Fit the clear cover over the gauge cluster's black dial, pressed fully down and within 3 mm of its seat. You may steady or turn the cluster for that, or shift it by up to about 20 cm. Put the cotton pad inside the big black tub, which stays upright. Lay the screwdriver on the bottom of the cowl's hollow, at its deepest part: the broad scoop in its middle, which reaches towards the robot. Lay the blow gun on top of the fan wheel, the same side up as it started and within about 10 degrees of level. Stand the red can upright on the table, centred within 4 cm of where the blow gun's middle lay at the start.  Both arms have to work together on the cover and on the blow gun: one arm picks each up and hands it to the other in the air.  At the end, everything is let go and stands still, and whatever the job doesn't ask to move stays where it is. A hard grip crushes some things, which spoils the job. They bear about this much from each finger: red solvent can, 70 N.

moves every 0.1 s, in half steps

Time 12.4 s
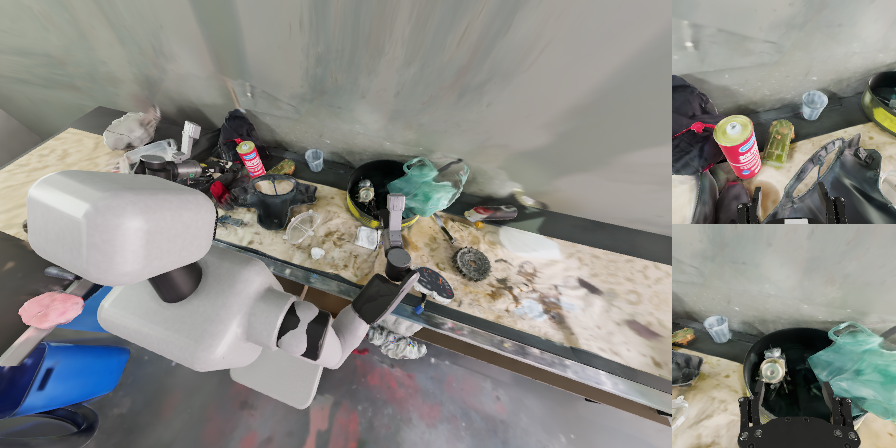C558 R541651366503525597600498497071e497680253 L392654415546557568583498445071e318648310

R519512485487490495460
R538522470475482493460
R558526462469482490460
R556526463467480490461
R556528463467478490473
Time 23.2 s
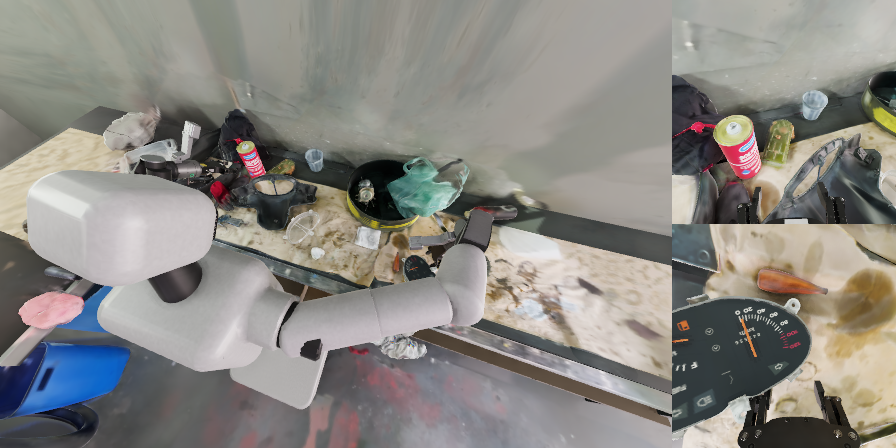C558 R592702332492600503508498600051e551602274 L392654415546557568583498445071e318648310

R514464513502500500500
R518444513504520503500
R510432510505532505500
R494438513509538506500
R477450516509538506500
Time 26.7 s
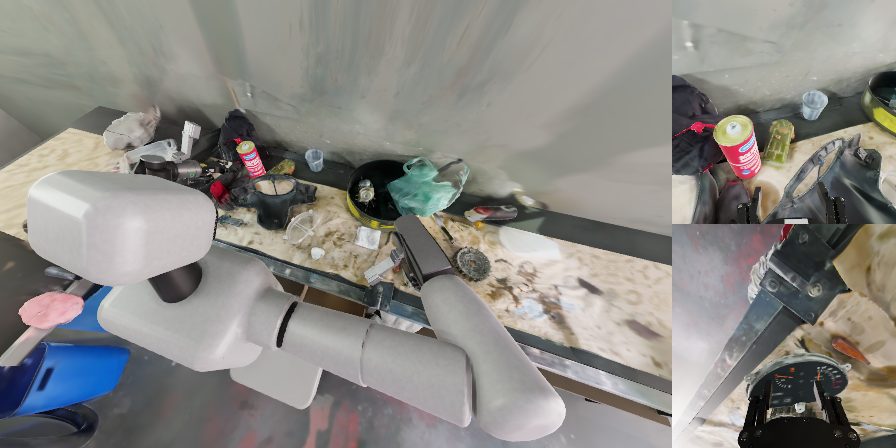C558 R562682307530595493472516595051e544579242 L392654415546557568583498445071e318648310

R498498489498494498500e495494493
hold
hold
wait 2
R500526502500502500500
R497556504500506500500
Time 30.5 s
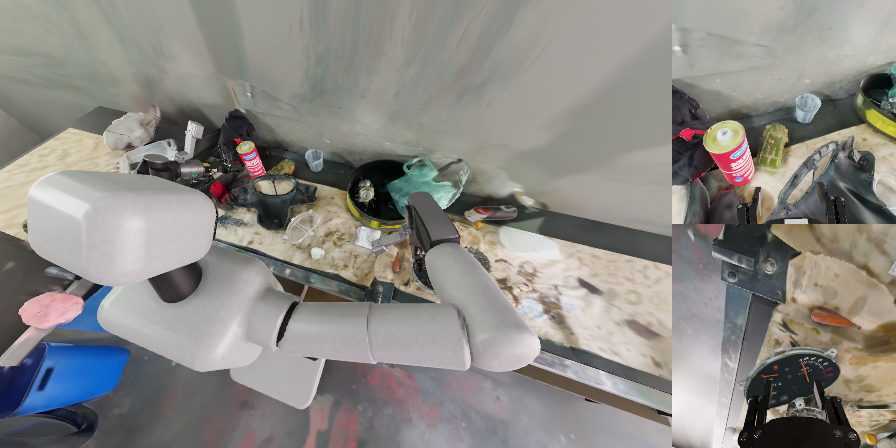C558 R570680319526595484503516599051e548582257 L396654416551555566580497440071e318647312

L553504510505518497500e495476528
L559506509504524499500e494470533
L558512507506528501500e492464533
L552518504508530503500e490458531
L543528500507532505500e491454529
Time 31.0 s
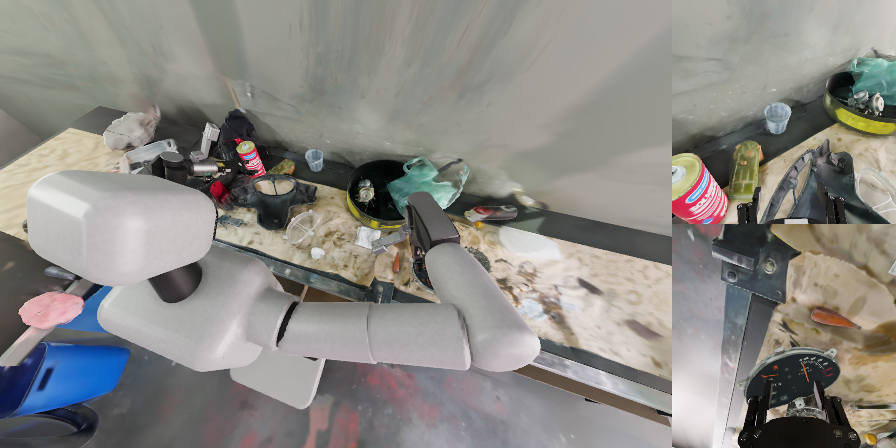C558 R570680319526595484503516599051e548582257 L412657417567551554563501422071e316638320

L527538495506532509500e489448526
L510548490506532513500e488444520
L489556482505534515500e487442514
L466564477503534519500e486442508
L442570471500532522500e487444502
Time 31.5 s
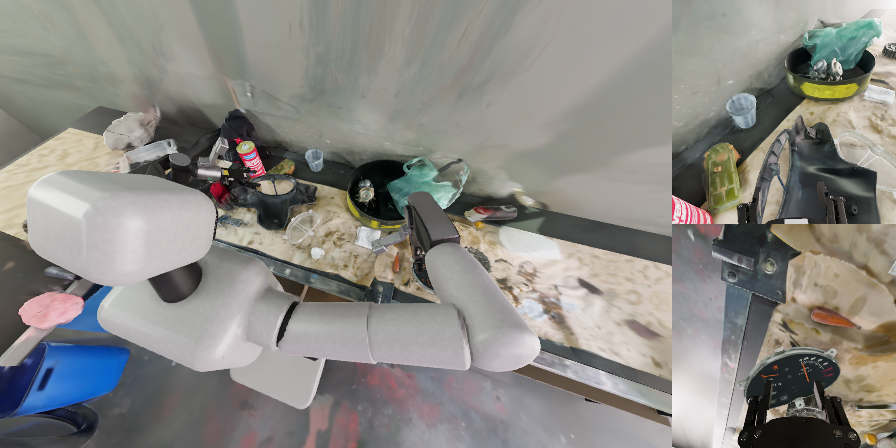C558 R570680319526595484503516599051e548582257 L411670411575558533534510406071e313625324

L421572465500532524500e487446495
L402572460497530526500e488448490
L388570455493526527500e487452483
L382562448491524525500e489458480
L378554445490520523500e490462478
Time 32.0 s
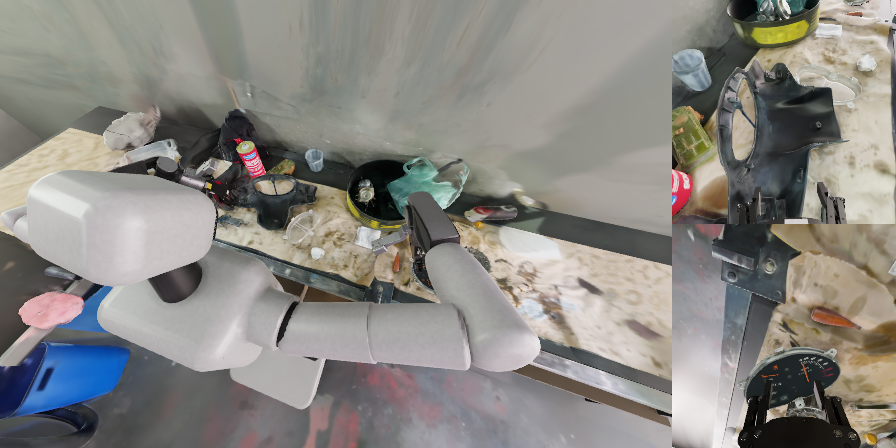C558 R570680319526595484503516599051e548582257 L386688398566574510505510401071e310613321

L382548444488516522500e490468478
L392540446489514518500e492476478
L411530453489512514500e493482482
L431520465492508513500e497488485
L461510481497504508500e498494489
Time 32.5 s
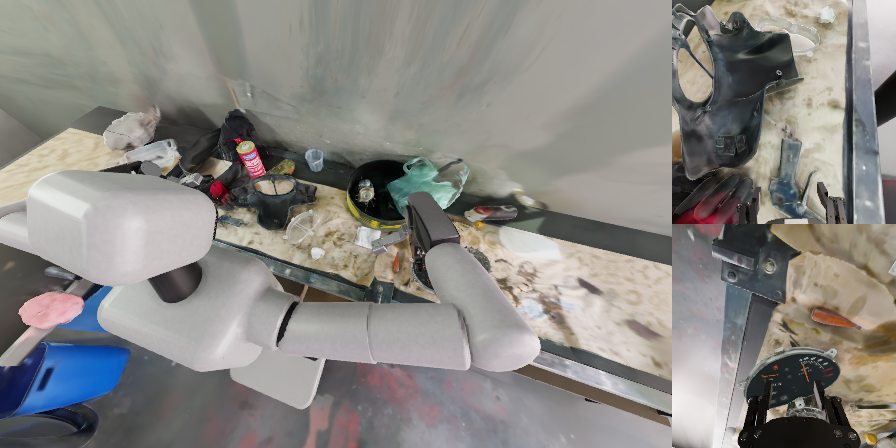C558 R570680319526595484503516599051e548582257 L364696386556583496493500400071e308608316

L485502493e499498494
L496498499
hold
hold
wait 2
R491506504504500503500e502504498
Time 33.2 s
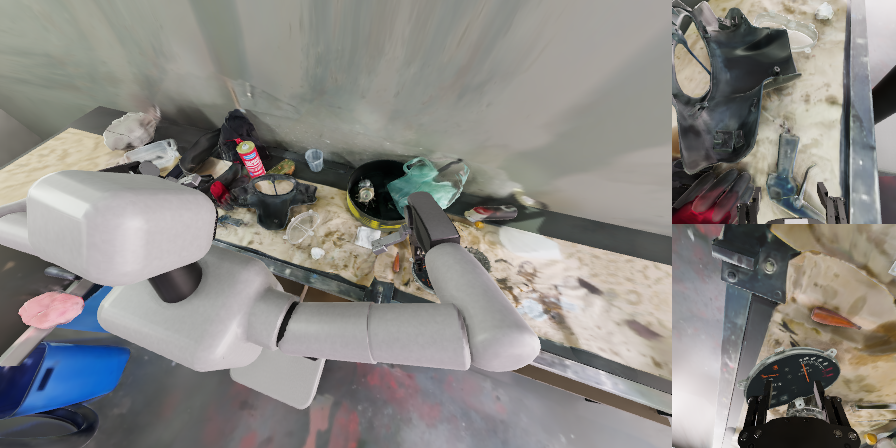C558 R570680319526595484503516599051e548583257 L363696385556583496492500400071e308607316

R468526517512504512500e508518491
R437550533524512525500e514542480
R407564550534518537500e518564471
R387566563542526546500e517580461
R383554574548536549500e513594450
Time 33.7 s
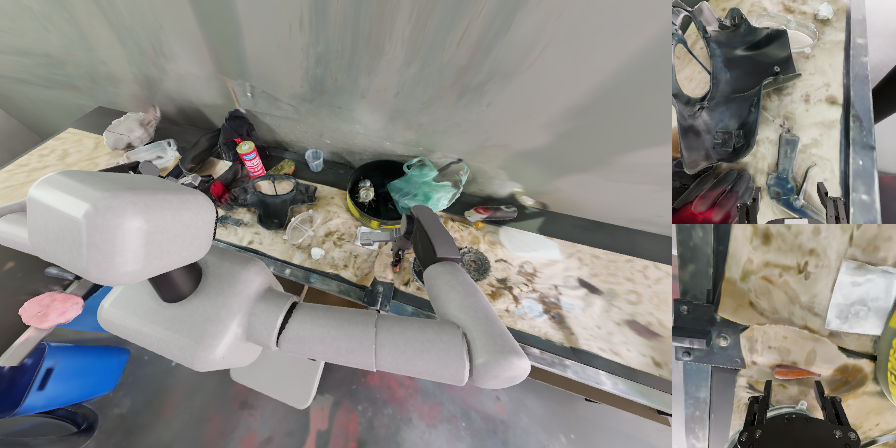C558 R550692332498599512520489597051e550596250 L363696385555583496492500400071e308607316

R392536578549546552500e505606440
R413516575551556554500e493612430
R445502567547568551500e476614420
R484500542540576548500e461612415
R511490528537578543500e447606415
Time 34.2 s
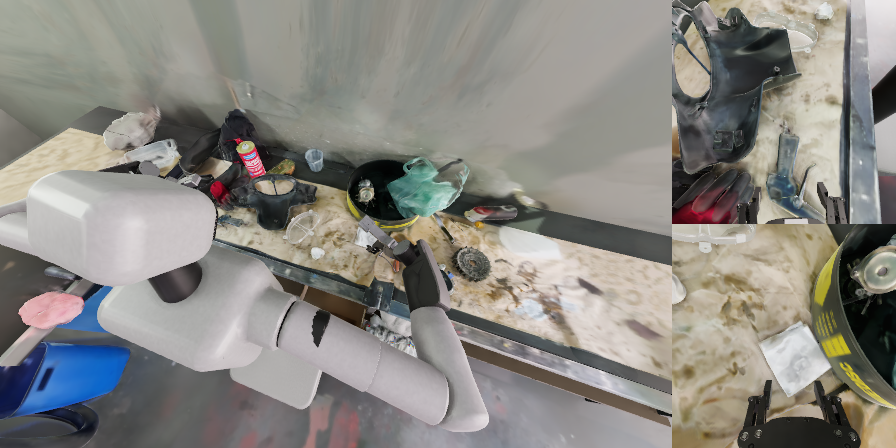C558 R537694350481577560577474558051e546623232 L363696385555583496492500400071e308607316

R546490502528582538500e432594416
R563508469518580534500e423582419
R571518446513576529500e416568426
R568528427505570525500e417554434
R558530419500562520500e421542445
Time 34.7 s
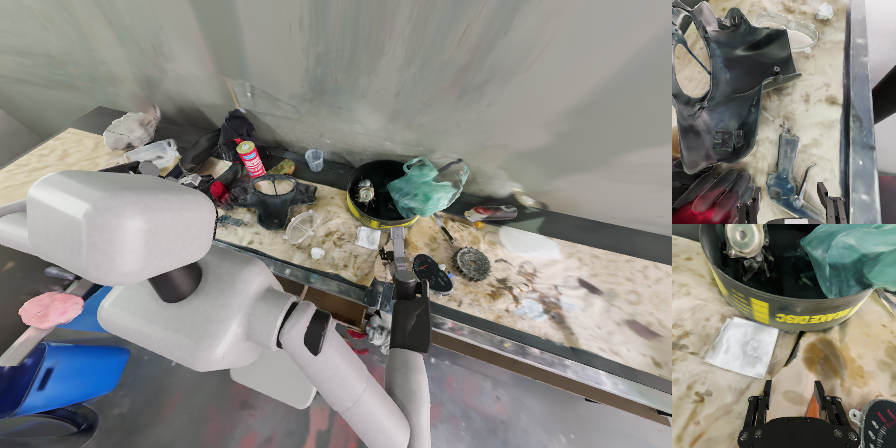C558 R554697340511567573599493491051e528640214 L363696385555583496492500400071e308607316

R542528424497548516500e431530457
R528522438498534512500e447520470
R515512462499520508500e467510482
R503506484499508504500e485504493
hold
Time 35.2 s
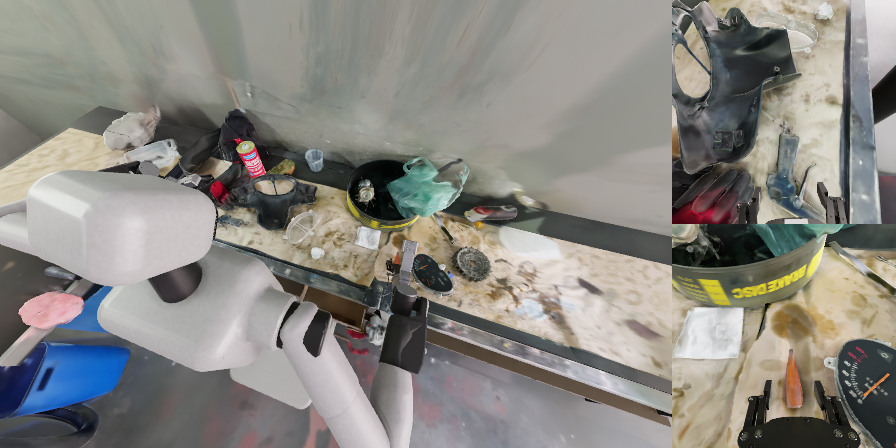C558 R560701329522570568595500470051e518644208 L363696385555583496492500400071e308608316

hold
hold
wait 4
R501510504 L524516500497514493477
R502520509 L546530502496530487477
R506524511 L552538507498530487485
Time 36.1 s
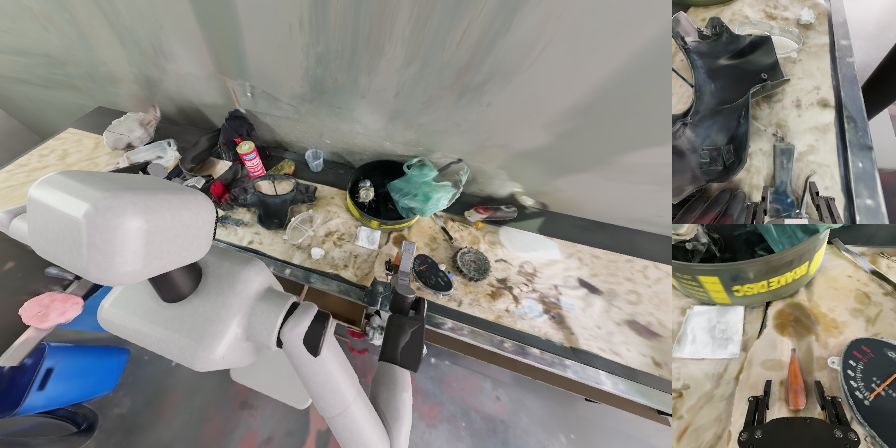C558 R559704330521570569595500470051e519645209 L368700384558580487479499402049e310613321

R508522514 L543538510499522492500
R508524514 L527538507501512494500
R508524512 L518540503
R508524512 L506546499
R508522514 L507548495
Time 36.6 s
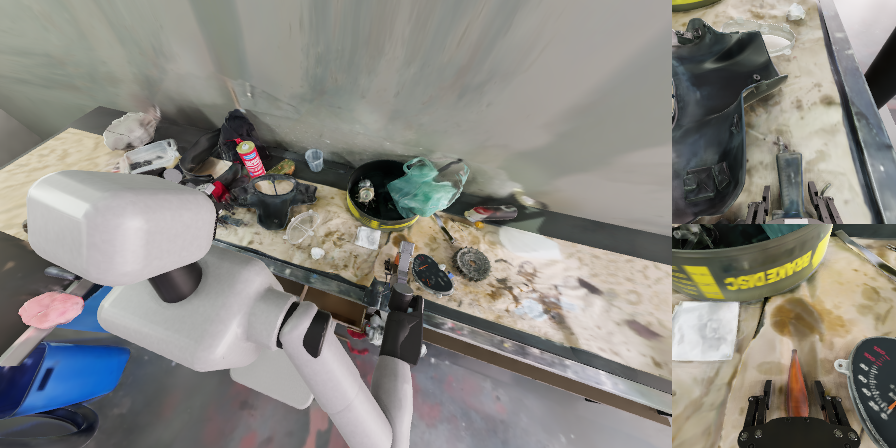C558 R560710332521570569595500470051e521647212 L374710386560578483471501404048e314621327

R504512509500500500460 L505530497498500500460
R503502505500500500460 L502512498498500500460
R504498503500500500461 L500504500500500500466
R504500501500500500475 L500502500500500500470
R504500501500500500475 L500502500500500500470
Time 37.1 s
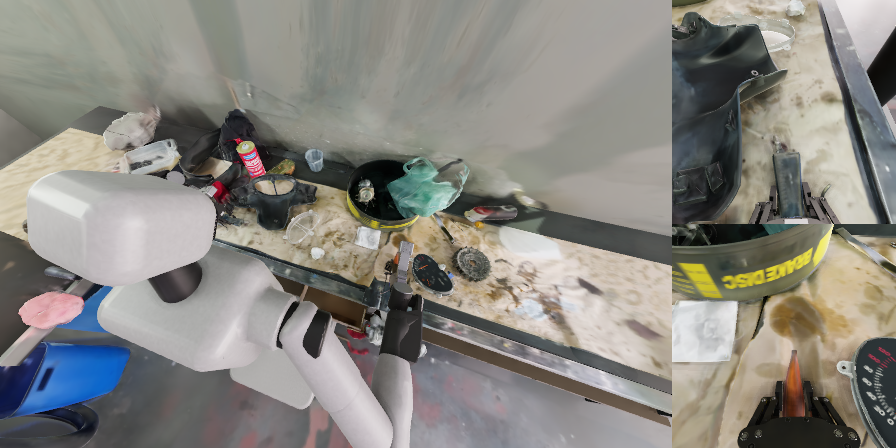C558 R561711333521570569595500470025e521647213 L374712385560578482471500404032e314622328

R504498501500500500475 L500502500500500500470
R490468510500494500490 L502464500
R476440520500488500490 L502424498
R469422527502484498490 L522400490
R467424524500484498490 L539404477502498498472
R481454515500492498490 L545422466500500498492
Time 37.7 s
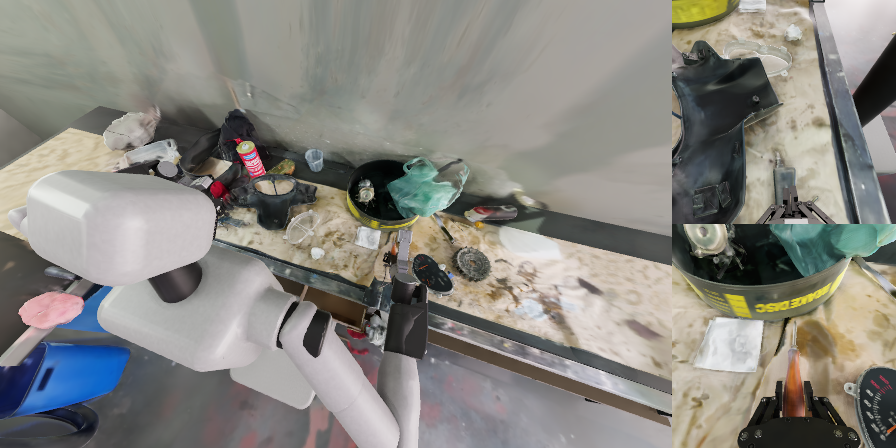C558 R555697338515570570598500479025e524644214 L379695381560578482472499404000e311615323

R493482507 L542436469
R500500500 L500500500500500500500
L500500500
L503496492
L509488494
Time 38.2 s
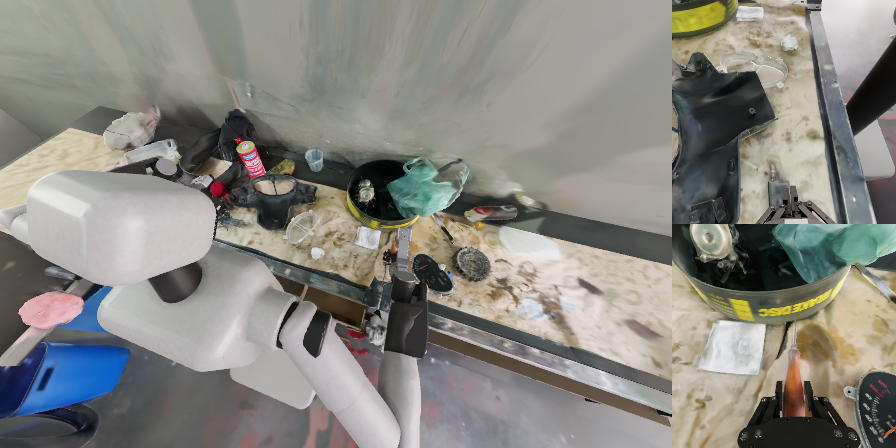C558 R555696338515570570598500480025e525644214 L381691378559578481472498404000e310612321

L502494502
L502496502
L502496502
L481510517502496500540
L460522527504494503540
L455530526501492504540
L475522512499496504521
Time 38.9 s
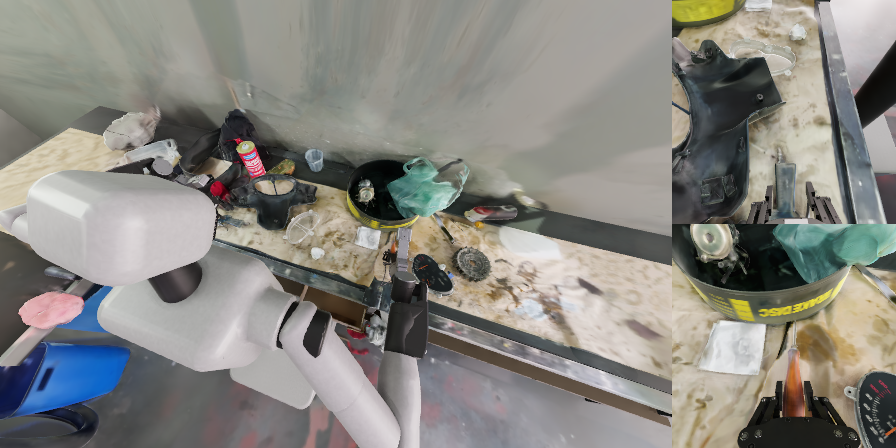C558 R555696338515570570598500480025e525644214 L375694383559579485475500403045e310613321

L480518511500496502508
L479518512
L475520512500496502500
L482516507
L485514505
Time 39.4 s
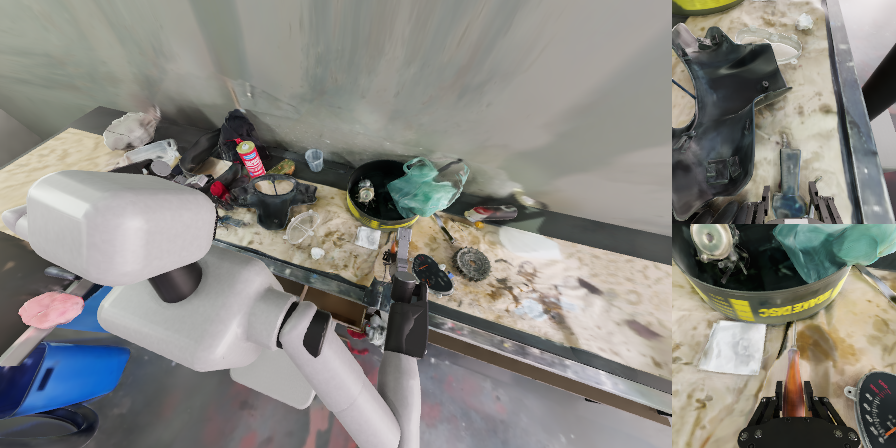C558 R555696338515570570598500480025e525644214 L371698386559580487478501402049e310614322

L487512504500498502500
L487512502
L487510504
L487510504500498502500
L492510501
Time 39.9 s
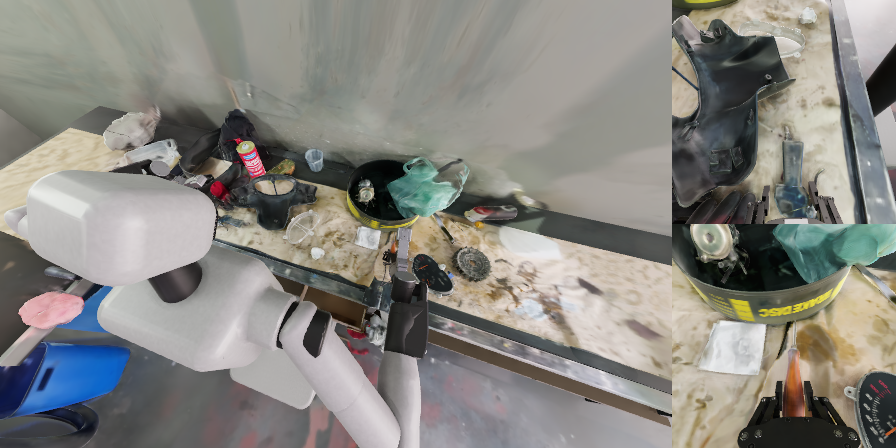C558 R555696338515569570598500480025e525644214 L368699387558581488479501402049e310614323

L494508499
L496506499
L498504498
L498504498
L499504496
L499504496
hold
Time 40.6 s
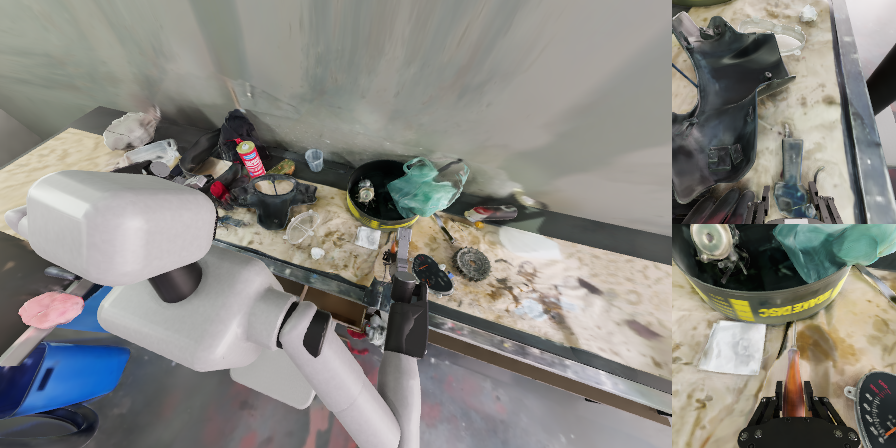C558 R555696338515569570598500480025e525644214 L367700387558581488480500402049e311615323

hold
hold
L513522494498508498500
L524538490499514496500
L525536488497512495500
L518530491499508496500
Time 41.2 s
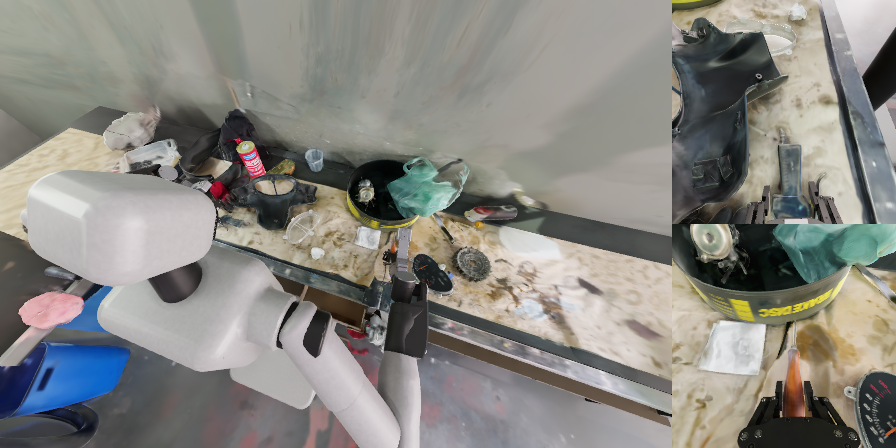C558 R555696338515569570598500480025e525644214 L371706386559579483472501404049e313619326

L516526493498506498500
L513524494498504498500
L511518496498504498500
L504512499
L506508499
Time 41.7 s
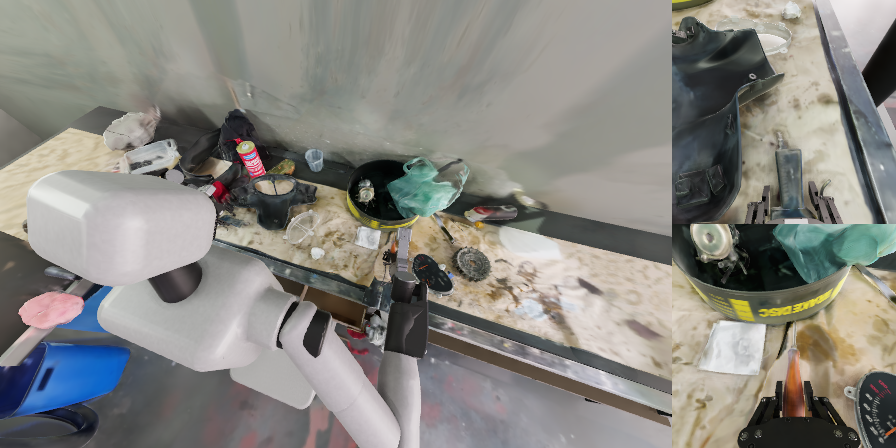C558 R555696338515569570598500480025e525644214 L374710385559578481469500405049e314622328

L507510497
L507512497
L507512497
L507512497
L504508499
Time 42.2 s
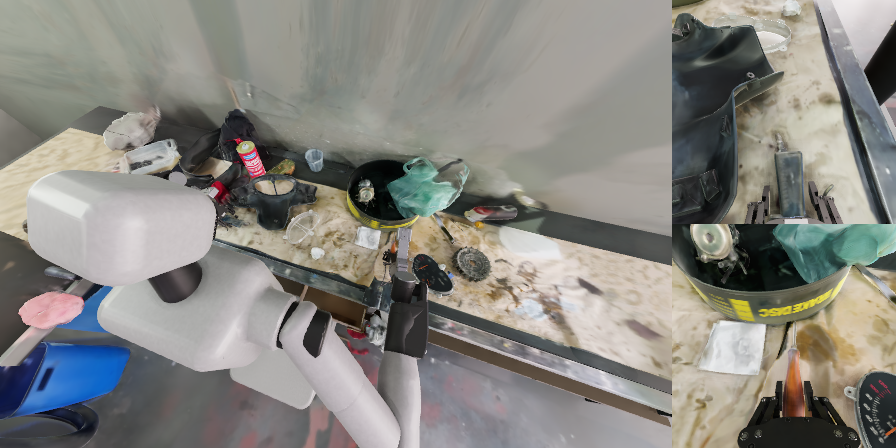C558 R555696338515569570598500480025e525644214 L376713384559578480469500405049e315623329

L502504498500500500460
L500502500500500500460
L500502500500500500464
L500500500500500500469
L500500500500500500469
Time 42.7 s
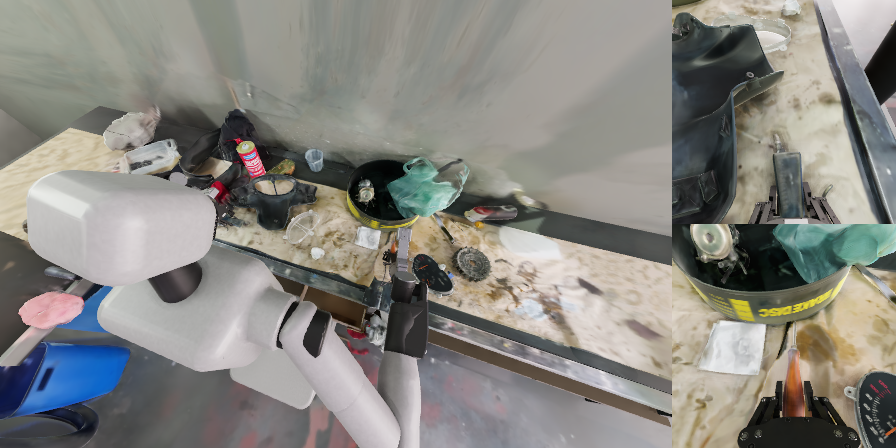C558 R555696338515569570598500480025e525644214 L376713384559578481469500405032e315623329

L500500500500500500469
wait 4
L500474500
L500450500
L508430501
L515426497
L527422485502498498490
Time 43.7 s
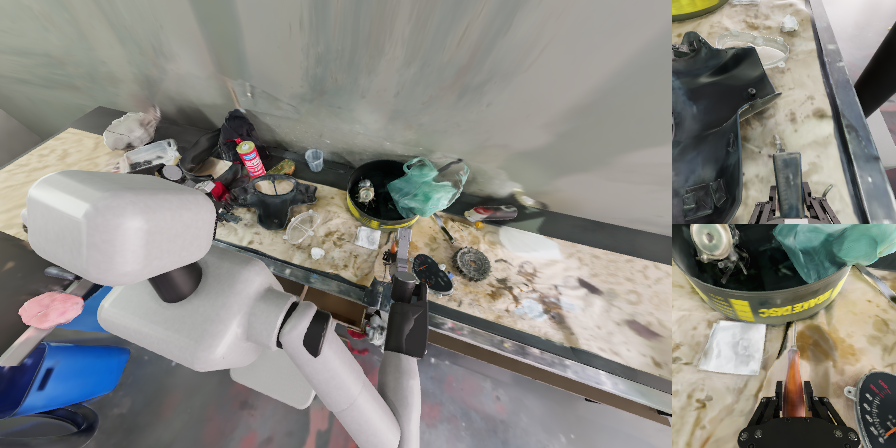C558 R555696338515569570598500480025e525644214 L377701382559578480469499405032e312617325

L537420474
L547418466
L552418461502498498490
L554418459
L554418459502498498490
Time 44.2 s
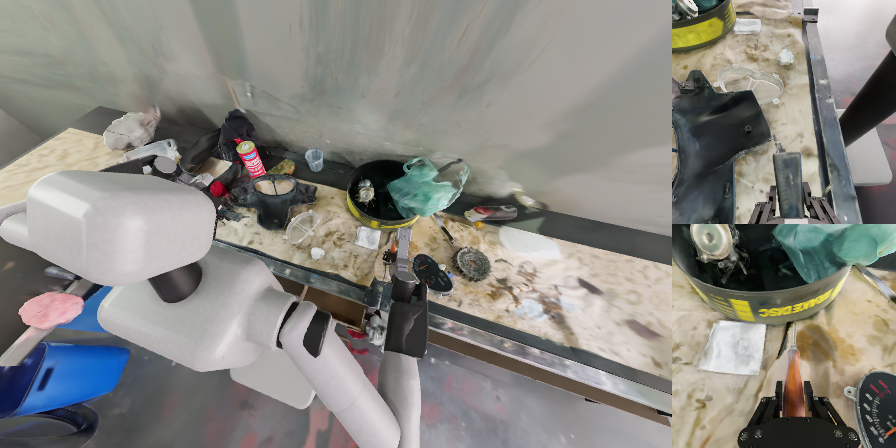C558 R555696338515569570598500480025e525644214 L389682372560578481472498404032e308609318

L535448478
L511480496
L500494502
L500494502
L502494502
L502494502
L502496502
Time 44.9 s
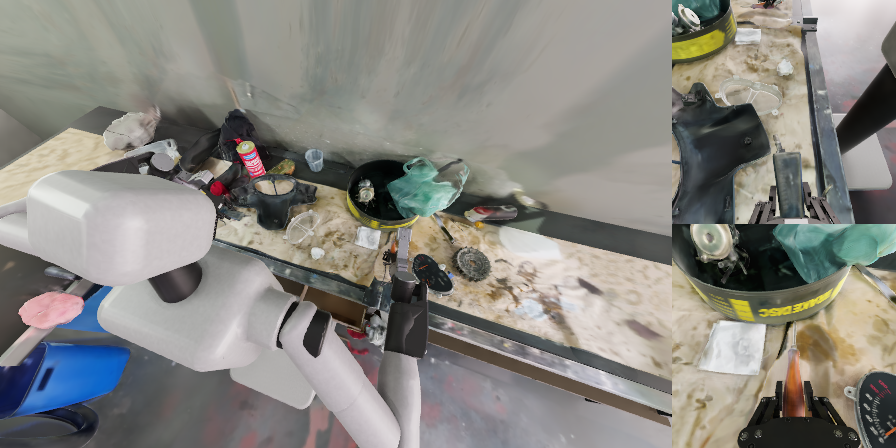C558 R555696338515569570598500480025e525644214 L392678370560578482472500404032e308607316

hold
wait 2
R474488507502490500490
R446476517504480499490
R435470521507474497490
R433472520506474499490
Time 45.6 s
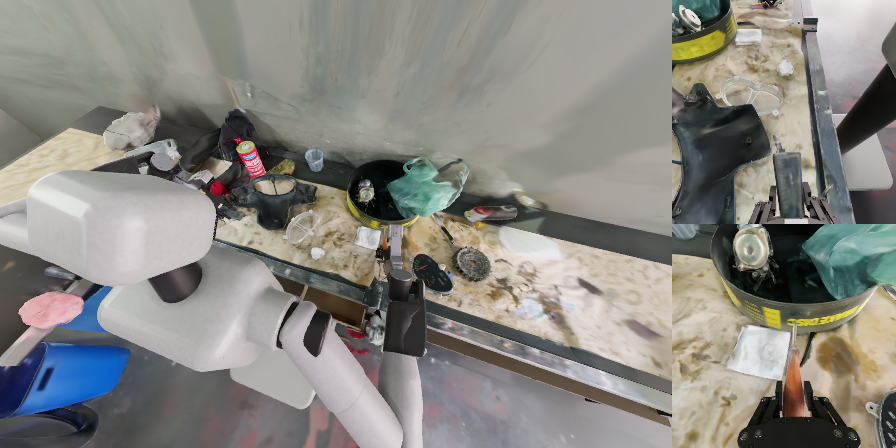C558 R545692342505567574600501493025e526642213 L392678371560578482472500404032e308607316

R436472519504474499490
R440474517504476499490
R461482511504484499490
R466488508502488498490
R466488508502488498490
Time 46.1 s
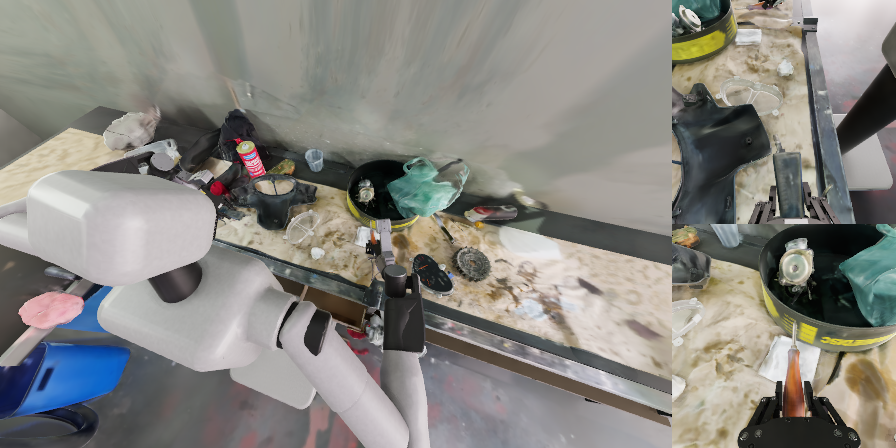C558 R533686345493564577600501509025e529639214 L392678371560578482472500404032e308607316

R466486510502486498490
R474490507502488498490
R479492506502492500490
R481494505500494500490
R481492505500494500490
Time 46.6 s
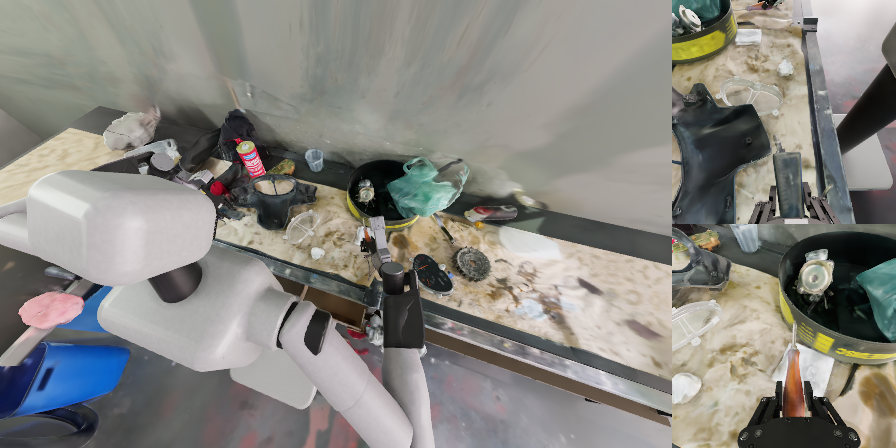C558 R528684347487562577599500516025e530638215 L392678371560578482472500404032e308607316

R483492503502494500490
R483494503502494498490
R485494503500494498490
R487498502
R494498501
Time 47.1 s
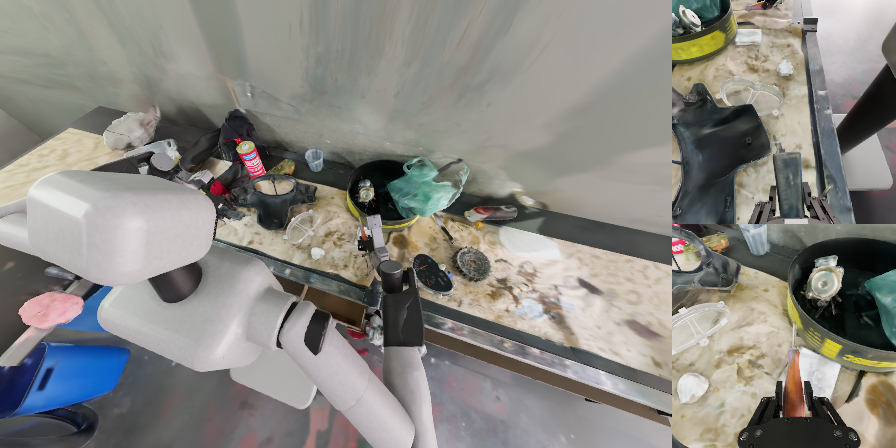C558 R525683348485562577598500520025e531638216 L392678371560578482472500404032e308607316

R496498501
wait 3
Re500500500
R497500506504502503490e498506502
R495500513505504507490e495514503
R496500522506508511490e492524509
R497498528510512514490e492530511
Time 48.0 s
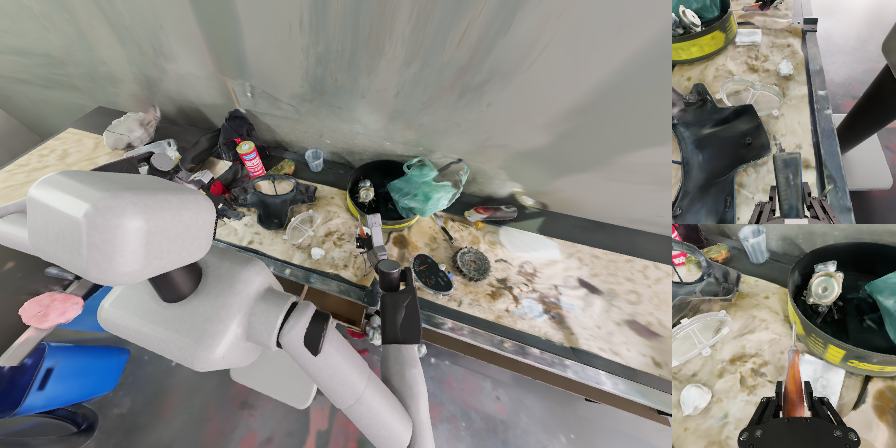C558 R524683351484558580599505516025e531641218 L392678371560578482472500404032e308607316

R492498535511514516490e489536514
R486498542512514521490e488544522
R478496551512514525490e486550530
R471496558513514527490e487554538
R461492566513514527490e486556544
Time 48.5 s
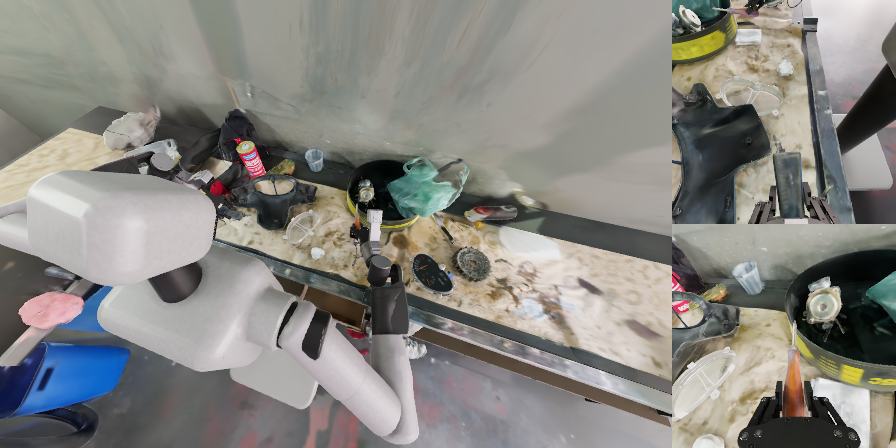C558 R518683363484547587597524505025e528652225 L392678371560578482472500404032e308607316

R449492570511512528490e486556554
R433484577511510530490e486556565
R420482581510506532490e486554575
R406478582508502532490e486550585
R391476582505500529490e487544593
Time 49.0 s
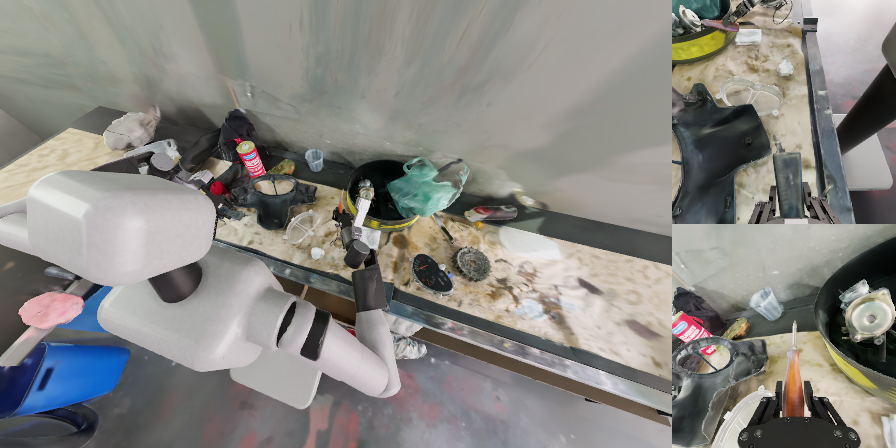C558 R498680381479536591587549500025e524665242 L392678371560578482472500404032e308607316

R373468580503496527490e487536603
R358464574500490522490e488526612
R348464564497486518490e489516616
R340464550496484511490e488504620
R339466537495480505490e488492620
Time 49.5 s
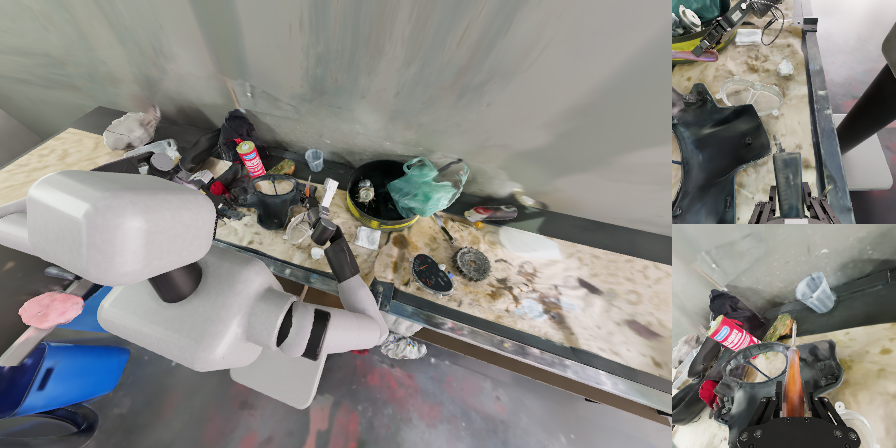C558 R462674396465536587577563505025e521669269 L392678371560578482472500404032e308607316

R339472523492478499490e488480622
R350480509491480492490e486470619
R360488497493480484490e485460613
R378500488492480478490e484450607
R400510482493482472490e484442601
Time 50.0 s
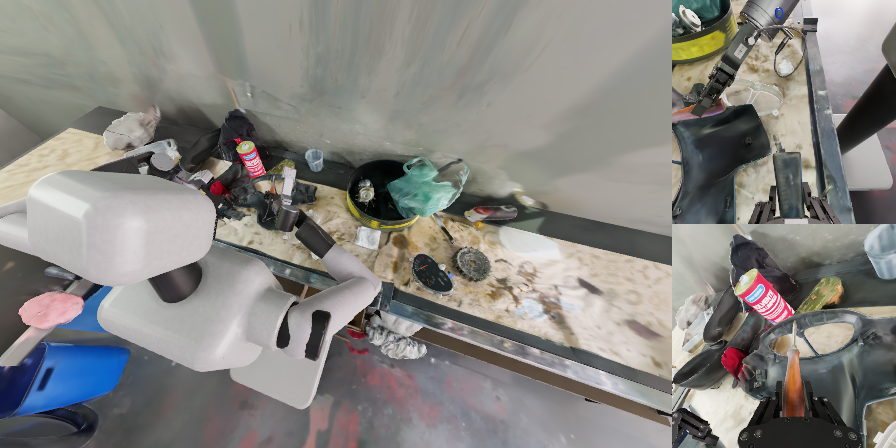C558 R427674395457550575583555512025e518660296 L392678371560578482472500404032e308607316

R422518480494486468490e483436592
R445526480496488465490e483432582
R468528484499490463490e483430572
R490530488499494461490e482432564
R505528495501498462490e480434553
